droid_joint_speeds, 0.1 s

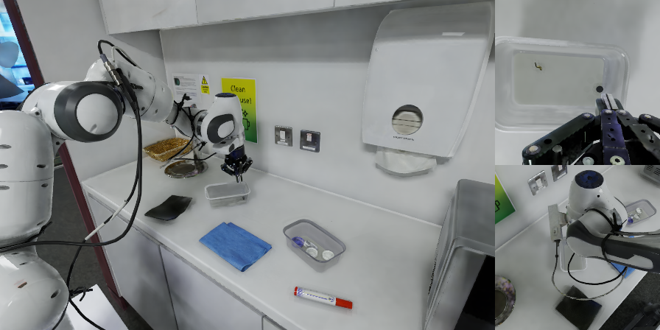R joints 13 21 -4 -100 6 131 127, 682 112 91, 16 5 -99, 84 -53 11, 0. Camera 58 -550 574, 65 64 -42, 69 -73 -4

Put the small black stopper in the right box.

[0.01, 0.00, -0.01, 0.00, 0.01, 0.00, -0.01, 1.00]
